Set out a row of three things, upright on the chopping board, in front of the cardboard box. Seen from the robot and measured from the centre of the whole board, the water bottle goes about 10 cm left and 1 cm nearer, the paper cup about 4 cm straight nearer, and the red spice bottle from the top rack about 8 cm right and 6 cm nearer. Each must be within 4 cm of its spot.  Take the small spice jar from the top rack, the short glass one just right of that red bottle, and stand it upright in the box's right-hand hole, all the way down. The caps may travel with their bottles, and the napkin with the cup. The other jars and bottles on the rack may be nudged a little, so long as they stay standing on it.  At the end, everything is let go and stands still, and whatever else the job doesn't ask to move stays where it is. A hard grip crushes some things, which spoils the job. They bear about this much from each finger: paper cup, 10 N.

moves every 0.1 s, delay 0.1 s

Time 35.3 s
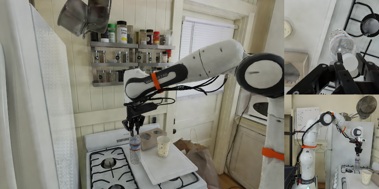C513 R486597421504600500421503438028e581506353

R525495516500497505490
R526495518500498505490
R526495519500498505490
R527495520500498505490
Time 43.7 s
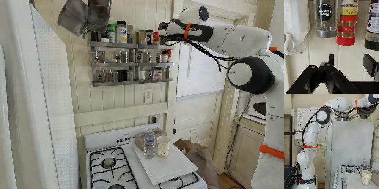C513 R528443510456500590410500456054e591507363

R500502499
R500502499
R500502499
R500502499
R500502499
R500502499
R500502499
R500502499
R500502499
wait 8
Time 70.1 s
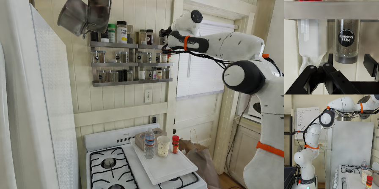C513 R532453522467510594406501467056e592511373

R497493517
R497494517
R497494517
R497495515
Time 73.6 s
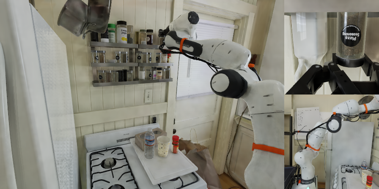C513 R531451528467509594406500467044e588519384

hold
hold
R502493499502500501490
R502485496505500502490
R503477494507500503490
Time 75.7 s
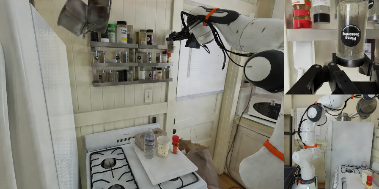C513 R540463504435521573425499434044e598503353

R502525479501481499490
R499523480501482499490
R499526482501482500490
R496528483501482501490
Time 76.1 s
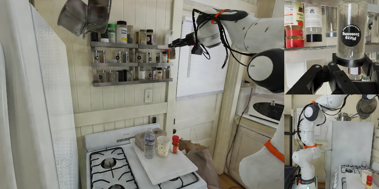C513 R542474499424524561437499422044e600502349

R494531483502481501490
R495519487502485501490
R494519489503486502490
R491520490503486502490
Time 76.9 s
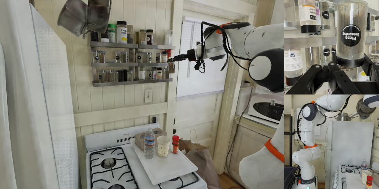C513 R540498493411524537461496408043e602502350

R487528498504486504490
R489520500504488504490
R488521501504488504490
R487522500504488505490
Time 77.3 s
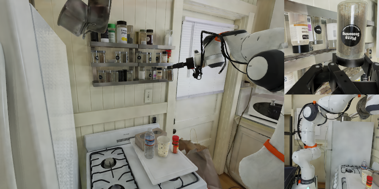C513 R538510491407523528471496404043e602503353

R486527500504486505490
R488519501503489505490
R488521502503488505490
R488522502504488505490
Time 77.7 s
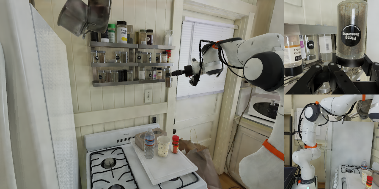C513 R536522489404521518481496402043e603504357

R487527501504486505490
R488519503504489505490
R488521504503488505490
R487523504503488506490
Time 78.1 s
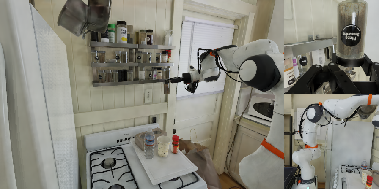C513 R533534488402519508491495401043e604506363

R485528503504486506490
R487521505504489505490
R486524506504488504490
R485525506504487504490
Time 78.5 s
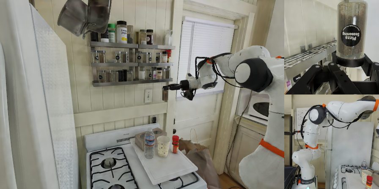C513 R531545486401515498501495400043e605509370

R484529505504486504490
R486524507504487503490
R487527508504487502490
R487529507504486502490
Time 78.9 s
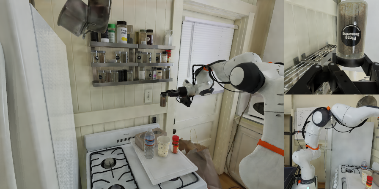C513 R529556485401512489510495401043e606513378

R486534506504485502490
R487526507504488502490
R488529509504489503490
R489532508504489503490
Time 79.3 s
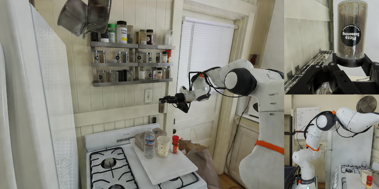C513 R526567484403510480519496402043e606518386

R489536507504489502490
R490529508504490502490
R491531509504491502490
R492533509504492502490
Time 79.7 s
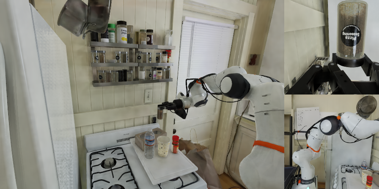C513 R525579483404509474526496403043e606524392

R493536509504493501490
R494530508504494501490
R494527508504495501490
R495523509504496501490
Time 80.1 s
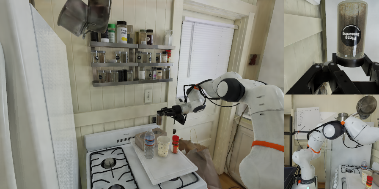C513 R524591483405508471529496404043e606530397

R495520509504496501490
R495517510504496500490
R495515510504496500490
R494512510504497500490
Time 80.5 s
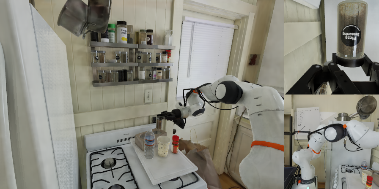C513 R524597483405507470529496404043e606533400

R494510510505497500490
R494509510505497500490
R494509510504497499490
R494510511504497499490
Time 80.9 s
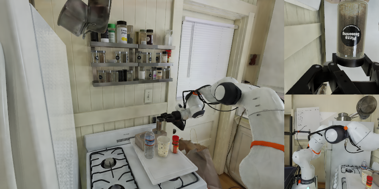C513 R524601483405507470530496405043e606535401

R494508511504497499490
R494506511504497499490
R494503511504497499490
R494502511505498499490
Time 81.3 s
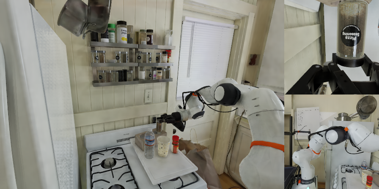C513 R524603483405507470530496405043e606536402

R494501510505498499490
R494501510504498499490
R494500510504498499490
R496498510504499500490
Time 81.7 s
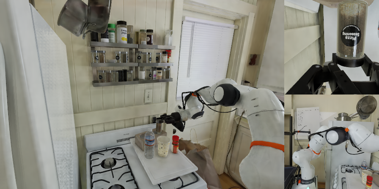C513 R524604483405508469531497405043e606537403

R498497509
R501496507
R502497504
R502498501
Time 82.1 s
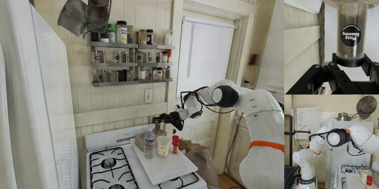C513 R522604485406509468532500405043e605539404

R501499499
R501499498
R501499498
R501499498
R501499498
R501499498
R501499498
R501499498
R500499498
R500499497
R500499497
R500499498
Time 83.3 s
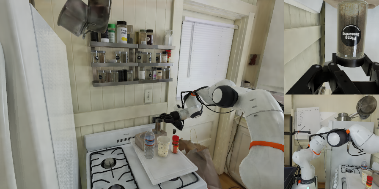C513 R523603486406509468532500405043e605539404

R500498498
R500498499
R500497499
R497506498
R495514498
R495526498
R496537500
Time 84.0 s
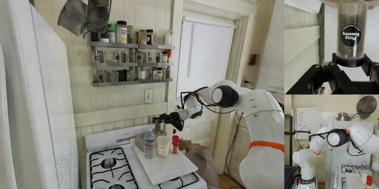C513 R523605484406508468532500405043e605539404

R496543503
R496543504
R496538505
R496527507
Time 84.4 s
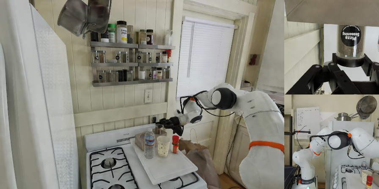C513 R523614483405507468532500405043e606543406

R496522508
R496519509
R496519509
R496519509
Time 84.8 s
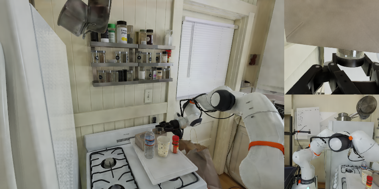C513 R523619482405507469531500405043e606545408

R496520509
R496520509
R496520509
R495517509
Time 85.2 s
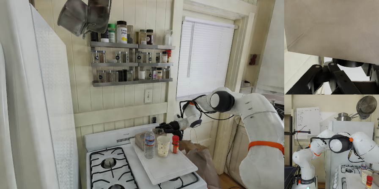C513 R523622482405507469531500405043e606547408

R495514509
R495512509
R495510509
R495510509
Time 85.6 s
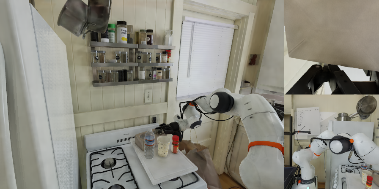C513 R523624483405507469531500405043e606548409

R496509507
R497506505
R499506503
R501506502
